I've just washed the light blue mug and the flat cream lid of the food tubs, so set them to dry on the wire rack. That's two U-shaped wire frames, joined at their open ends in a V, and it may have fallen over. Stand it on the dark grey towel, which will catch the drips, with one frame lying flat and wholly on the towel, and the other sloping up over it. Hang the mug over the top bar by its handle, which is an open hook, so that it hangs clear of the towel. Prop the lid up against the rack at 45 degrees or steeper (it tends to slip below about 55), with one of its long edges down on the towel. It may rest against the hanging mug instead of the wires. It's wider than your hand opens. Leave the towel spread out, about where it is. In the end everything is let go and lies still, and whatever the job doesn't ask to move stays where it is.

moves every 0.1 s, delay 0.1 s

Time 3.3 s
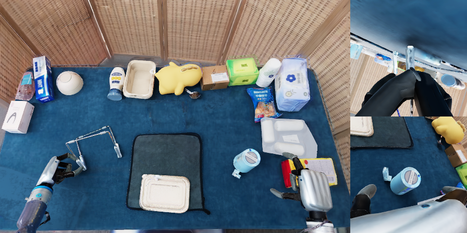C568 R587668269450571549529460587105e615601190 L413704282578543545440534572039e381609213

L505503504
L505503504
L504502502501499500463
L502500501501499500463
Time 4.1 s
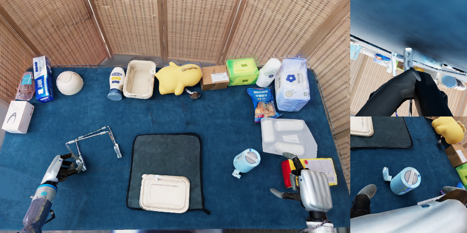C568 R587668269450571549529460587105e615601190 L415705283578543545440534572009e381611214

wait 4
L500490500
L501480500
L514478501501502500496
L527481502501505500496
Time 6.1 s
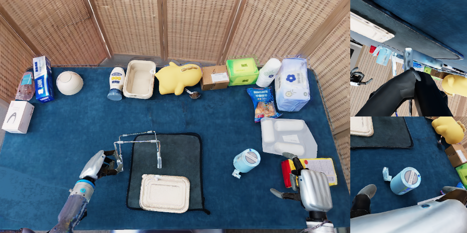C568 R587668269450571549529460587105e615601190 L459695281588543520463534586009e393614230

L539499500501507500496
L536498500501506500496
L531498501500505499496
L525500501500504499496
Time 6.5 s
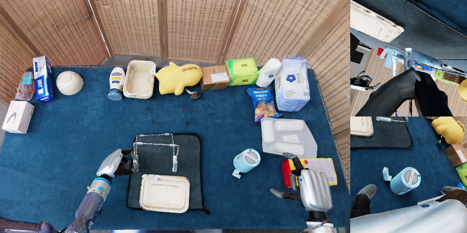C568 R587668269450571549529460587105e615601190 L473695281589543513471534589009e400617235

L521499501500503500496
L518499499500503500496
L512499501
L507503501
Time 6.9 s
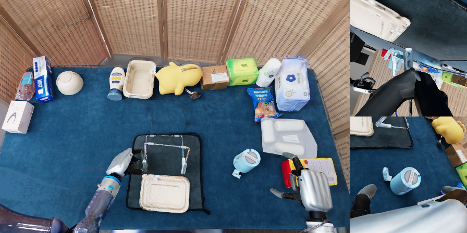C568 R587668269450571549529460587105e615601190 L479696281590543509474534591009e405619238

L505505501
L505506500501501499496
L505506500
L505506499
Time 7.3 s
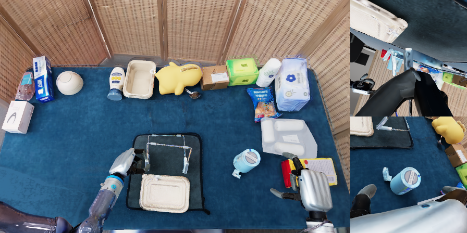C568 R587668269450571549529460587105e615601190 L481698281590543509475533591009e406621238

L505506500
L504503500
L502501499
hold
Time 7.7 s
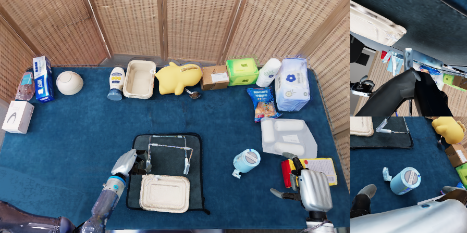C568 R587668269450571549529460587105e615601190 L481699281590543509475534591009e407622238

hold
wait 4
L501503500
L502506500499500499496
L502506500
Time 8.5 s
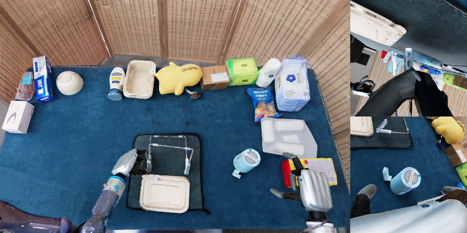C568 R587668269450571549529460587105e615601190 L482700281590542509476534591009e407623237

L501506500
L501506500500499499496
L501505499
L501505499
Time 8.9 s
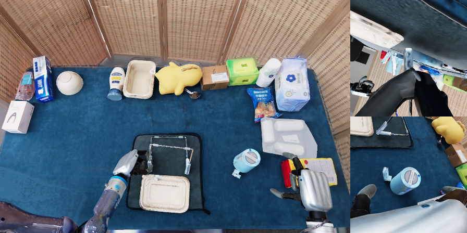C568 R587668269450571549529460587105e615601190 L483703281591541509475535590009e408624237

L500505500
L500506500
L500506500
L500506500
